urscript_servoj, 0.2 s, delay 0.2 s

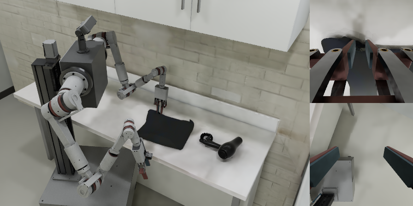R joints 123 -68 -83 -118 30 137 9, 387 -405 119, 24 2 -97, -1 -100 -2, 78. L joints -103 -95 124 -119 -11 133 -111, 391 239 29, -6 -5 -100, 94 -34 -4, 19. Camera 539 -1497 1290, -9 82 -56, 99 10 0
servoj([2.1446, -1.1788, -1.4513, -2.0634, 0.5189, 2.3957, 0.1567]) # right
rq_move(0) # right
servoj([-1.8019, -1.6507, 2.1594, -2.0688, -0.1925, 2.3152, -1.9450]) # left
rq_move(193) # left

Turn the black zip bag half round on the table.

servoj([2.1476, -1.1756, -1.4485, -2.0598, 0.5210, 2.3964, 0.1535]) # right
servoj([-1.8598, -1.6051, 2.1829, -2.0131, -0.2725, 2.2610, -1.7848]) # left
rq_move(255) # left
